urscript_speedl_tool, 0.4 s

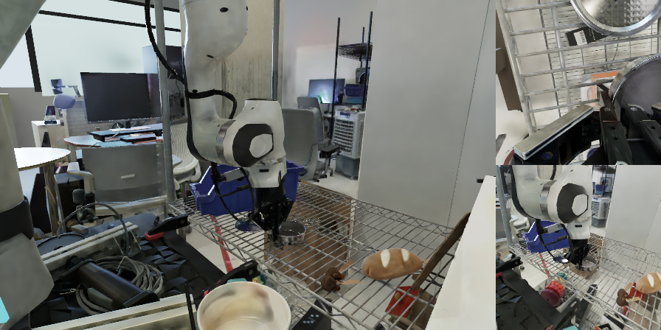R 66 366 695, 10 99 9, 81 -14 57, 8. Camera 352, 0 25 97, 100 0 0

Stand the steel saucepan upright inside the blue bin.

speedl(in_tool([0.013, 0.006, -0.102, -0.01, 0.00, 0.02]), a=5)
rq_move(255)
